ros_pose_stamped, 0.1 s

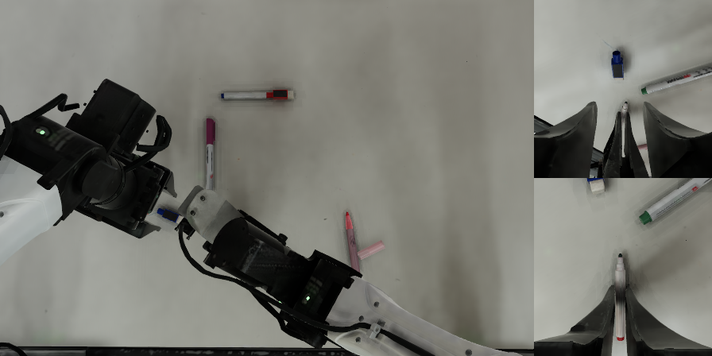R 201 33 18, 36 54 -76, 84 -54 1, 8. L 245 140 74, 1 -1 -100, 91 -41 1, 41. Camera 163 -14 736, 18 0 -98, 1 -100 0
right_pose: {position: {x: 0.2009, y: 0.0331, z: 0.0182}, orientation: {x: -0.823, y: -0.449, z: -0.309, w: 0.162}}
right_gripper: {position: 0.0080}
left_pose: {position: {x: 0.2451, y: 0.1400, z: 0.0742}, orientation: {x: 0.841, y: 0.542, z: 0.001, w: 0.004}}
left_gripper: {position: 0.0415}

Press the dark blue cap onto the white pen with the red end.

right_pose: {position: {x: 0.2063, y: 0.0278, z: 0.0562}, orientation: {x: -0.828, y: -0.444, z: -0.294, w: 0.178}}
right_gripper: {position: 0.0000}
left_pose: {position: {x: 0.2462, y: 0.1395, z: 0.0654}, orientation: {x: 0.830, y: 0.557, z: -0.001, w: 0.002}}
